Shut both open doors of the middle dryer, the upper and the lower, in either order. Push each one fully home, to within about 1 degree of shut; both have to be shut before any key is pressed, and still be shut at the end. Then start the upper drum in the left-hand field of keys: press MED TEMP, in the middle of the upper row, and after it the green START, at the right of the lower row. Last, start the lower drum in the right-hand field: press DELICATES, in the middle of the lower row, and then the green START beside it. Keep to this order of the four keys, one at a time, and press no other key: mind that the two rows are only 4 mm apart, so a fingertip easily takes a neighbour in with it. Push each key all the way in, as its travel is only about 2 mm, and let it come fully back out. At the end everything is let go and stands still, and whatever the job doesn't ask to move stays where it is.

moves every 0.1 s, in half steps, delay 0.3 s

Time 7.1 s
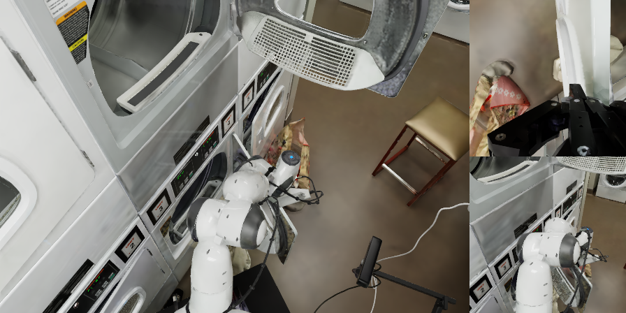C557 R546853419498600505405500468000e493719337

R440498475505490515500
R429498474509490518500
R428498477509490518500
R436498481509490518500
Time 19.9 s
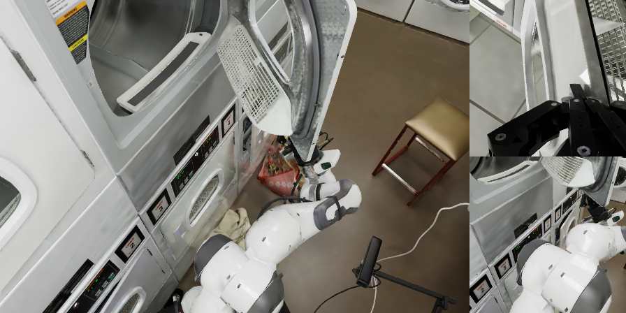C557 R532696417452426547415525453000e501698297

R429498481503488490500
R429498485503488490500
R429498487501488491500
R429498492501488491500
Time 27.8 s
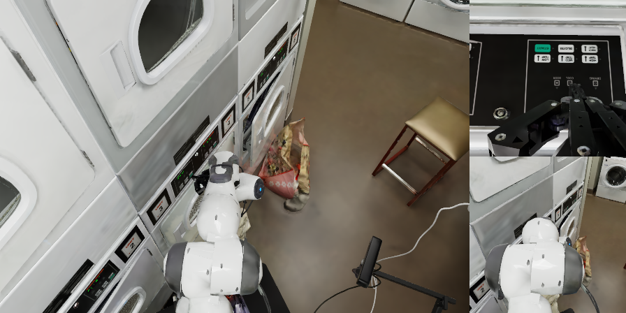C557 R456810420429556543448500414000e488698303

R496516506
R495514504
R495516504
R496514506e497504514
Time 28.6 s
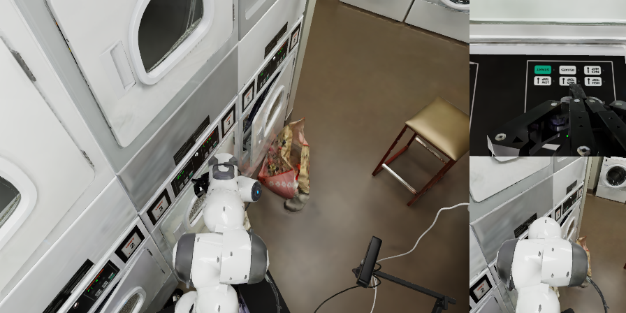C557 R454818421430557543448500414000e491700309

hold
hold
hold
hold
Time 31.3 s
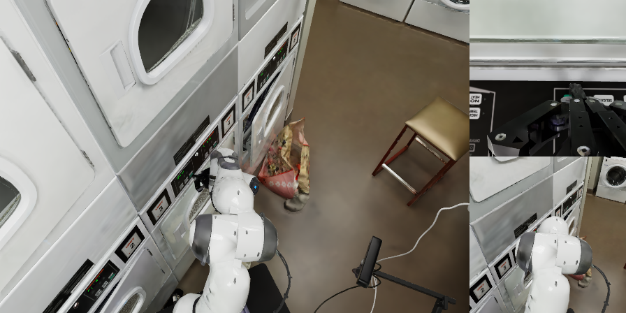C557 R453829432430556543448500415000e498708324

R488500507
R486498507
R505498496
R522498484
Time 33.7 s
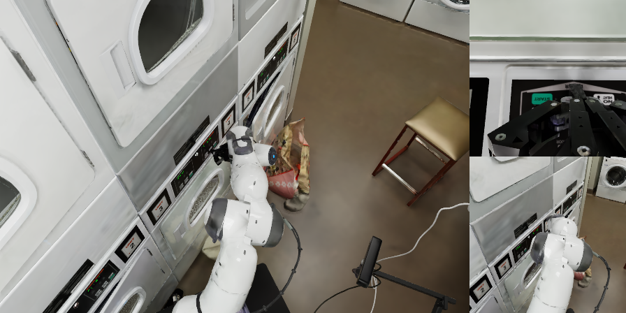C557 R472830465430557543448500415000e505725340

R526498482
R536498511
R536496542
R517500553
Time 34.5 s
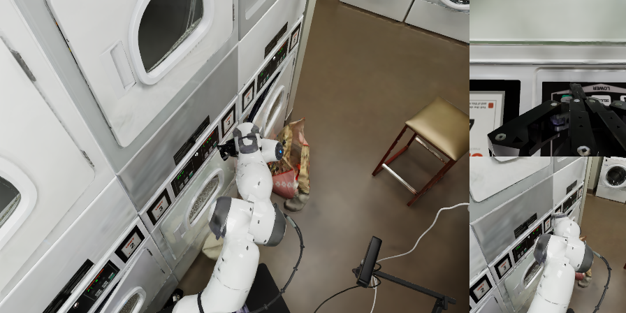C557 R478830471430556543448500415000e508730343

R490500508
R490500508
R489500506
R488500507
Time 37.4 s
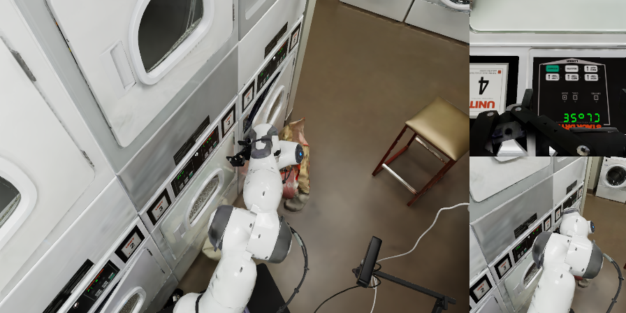C557 R494813456430557543448500415089e509715329

hold
hold
hold
hold
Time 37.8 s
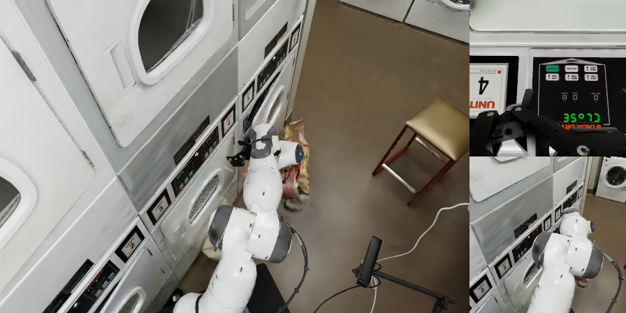C557 R494813456430557543448500415089e509715329

done
